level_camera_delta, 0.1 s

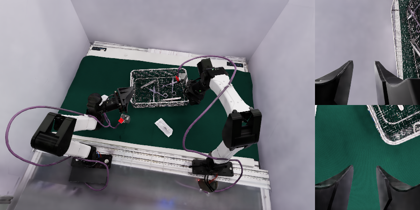R 180 784 459, -40 91 13, 41 5 91, 34. L -133 743 488, 92 2 39, -1 100 -2, 33. Camera 932, 0 88 48, 100 0 0

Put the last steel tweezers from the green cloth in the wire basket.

R513484493507515503505 L500500500500500500501
